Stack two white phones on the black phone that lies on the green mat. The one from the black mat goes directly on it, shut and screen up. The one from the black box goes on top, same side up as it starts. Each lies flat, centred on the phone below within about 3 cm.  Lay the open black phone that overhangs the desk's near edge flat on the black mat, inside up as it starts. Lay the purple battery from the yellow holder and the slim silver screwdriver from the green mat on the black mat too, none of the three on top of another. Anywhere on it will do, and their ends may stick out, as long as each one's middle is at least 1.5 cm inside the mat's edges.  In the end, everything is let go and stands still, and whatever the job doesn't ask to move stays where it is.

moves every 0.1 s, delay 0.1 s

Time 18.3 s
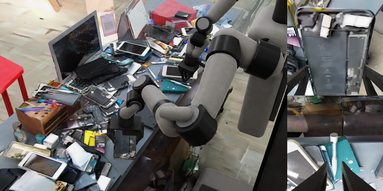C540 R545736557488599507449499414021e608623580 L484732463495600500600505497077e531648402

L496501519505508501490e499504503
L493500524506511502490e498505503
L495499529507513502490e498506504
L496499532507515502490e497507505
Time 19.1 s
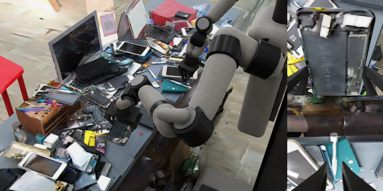C540 R545736557488599507448499414021e608623580 L482731481496598518594510466077e529651404

L509496539506525503490e496509510
L512497537505526502490e495509510
L514498533504528503490e495509511
L517498530502529503490e496509511
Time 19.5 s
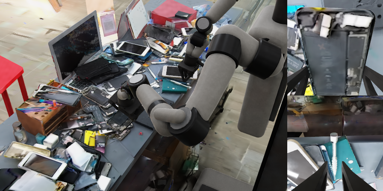C540 R545736557488599507448499414021e608623580 L485730497501596527572518434077e528655408

L520499526501529503490e496509512
L520500523500529504490e495509512
L521502518499529505490e496508512
L521504513497529505490e496508513
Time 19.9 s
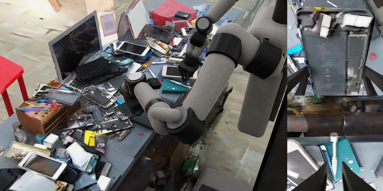C540 R545736557488599507448499414021e608623580 L493730506507596526539522410077e526658413

L519505509496529505490e495507513
L517506506496528505490e495506513
L515506503495526505490e496506513
L513506501495525505490e496506512
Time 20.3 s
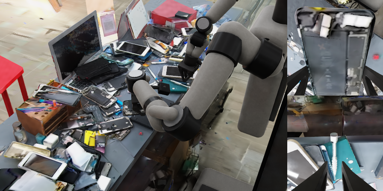C540 R545736557488599507448499414021e608623580 L500732508509598517499517402077e524660417

L511506499495524506490e497505512
L508506497494522506490e497504511
L507505496494519505490e497504510
L504505497495517504490e497503509
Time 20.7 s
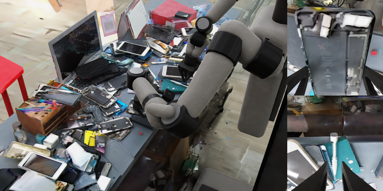C540 R545736557488599507448499414021e608623580 L504734507506600507467508406077e523662421

L503504497496515504490e498502508
L502503497496511504490e499502506
L502502498497508503490e499502504
L501502500499506501490e499501503
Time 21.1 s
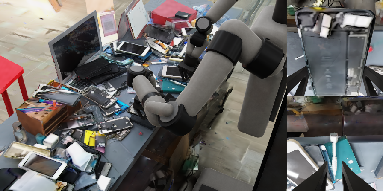C540 R545736557488599507448499414021e608623580 L504736505501600500450501413077e522663424

Le500501502
hold
L502499502
L502500502
